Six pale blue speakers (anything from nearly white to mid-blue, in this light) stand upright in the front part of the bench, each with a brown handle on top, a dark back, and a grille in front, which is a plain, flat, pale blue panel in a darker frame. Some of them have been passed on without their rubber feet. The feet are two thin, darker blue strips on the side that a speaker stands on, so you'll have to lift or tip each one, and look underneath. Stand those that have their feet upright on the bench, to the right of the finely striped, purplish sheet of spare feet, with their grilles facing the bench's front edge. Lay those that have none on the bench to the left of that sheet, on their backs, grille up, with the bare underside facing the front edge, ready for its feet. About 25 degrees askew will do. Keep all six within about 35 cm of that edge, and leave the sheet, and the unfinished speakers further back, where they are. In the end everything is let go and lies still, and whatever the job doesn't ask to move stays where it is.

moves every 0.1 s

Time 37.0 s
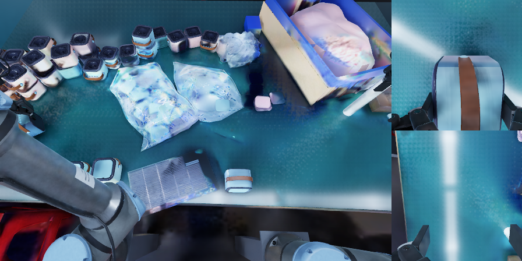C563 R623611324500600500502500600088 L330672347502600498587499549071

L535456496490505491490
L547456494486507488490
L563457492482510484490
L569461490481511482490
L573462490481511479490
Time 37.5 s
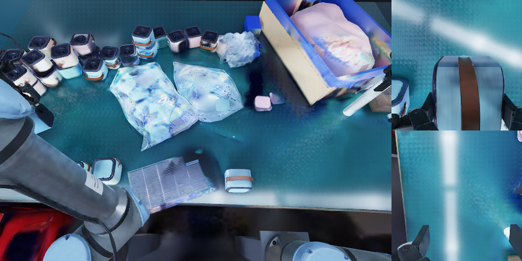C563 R623611324500600500502500600088 L355654343522594472592490538071

L573463490481510478490
L573464490482509477490
L574465490482509477490
L574464490483509476490
L574464491483508476490
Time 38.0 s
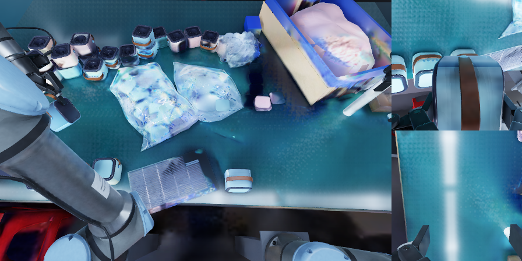C563 R623611324500600500502500600088 L389637338546568443589466531071

L573463491484507475490
L573464491483507475490
L573463491484506474490
L573464491484505474490
L566467492486503476490
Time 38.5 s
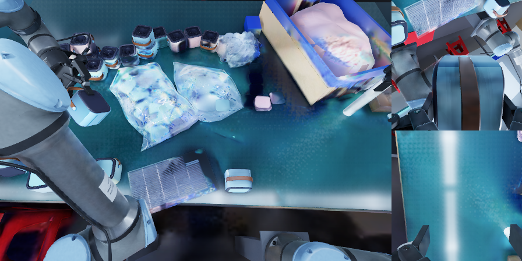C563 R623611324500600500502500600088 L422621334560530425573442536071

L558470493488502479490
L540479495492501485490
L528486497494501490490
L512494499497501495490
L506497499
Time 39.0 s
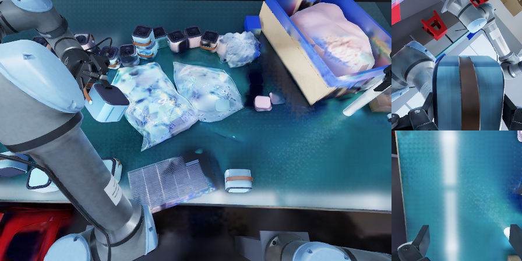C563 R623611324500600500502500600088 L437613332562510422562434541071

hold
hold
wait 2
L506503500500499504490
L513506499500499509490
L532515497501497519490
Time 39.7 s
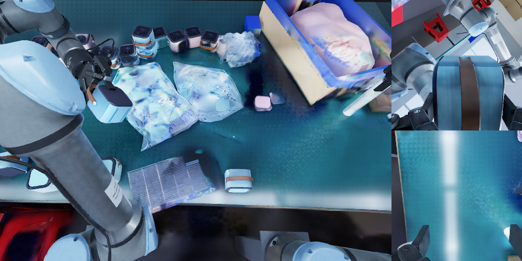C563 R623611324500600500502500600088 L438615332562512422565436542071

L546521496502495527490
L563529494503492536490
L569532494504489540490
L574535493505486541490
L573535494505484540490
